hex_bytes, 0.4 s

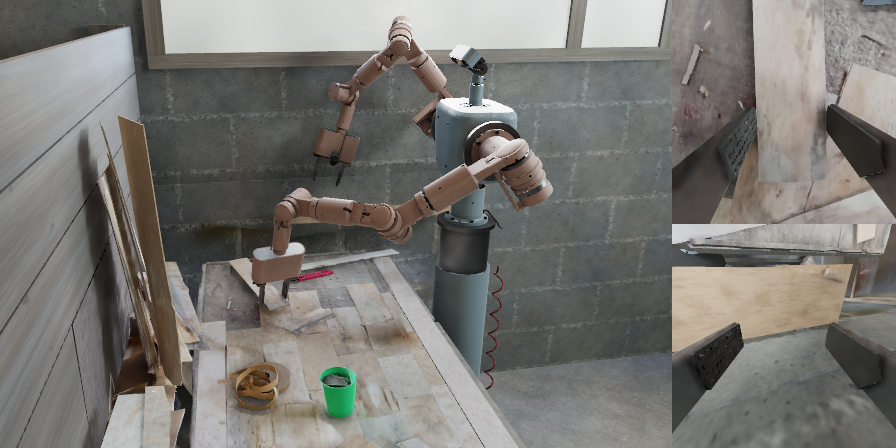R -36 621 2185, -29 96 -4, -95 -29 -11, 82. L -190 833 1647, -16 93 31, 90 1 44, 65. Camera 870, 0 34 94, 100 0 0

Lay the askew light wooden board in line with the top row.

8A48F586E76C83E84D000800800800800807809575
